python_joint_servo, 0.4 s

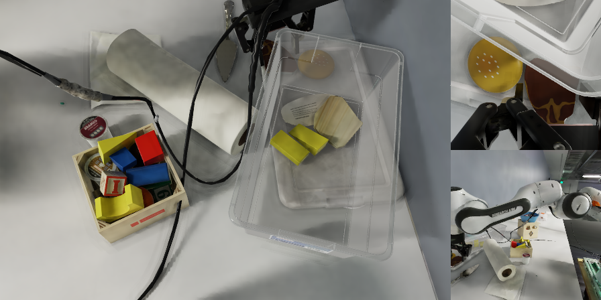R joints 14 63 14 -45 -27 114 -72, 793 248 35, 19 -14 -97, -96 -21 -16, 64. Camera 659 -220 570, 4 46 -89, 100 -8 0
arm.servo_j([0.244, 1.097, 0.252, -0.785, -0.466, 1.987, -1.250])
arm.gripper.move(0.064)

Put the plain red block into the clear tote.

arm.servo_j([0.236, 1.091, 0.257, -0.808, -0.476, 2.027, -1.220])
arm.gripper.move(0.073)
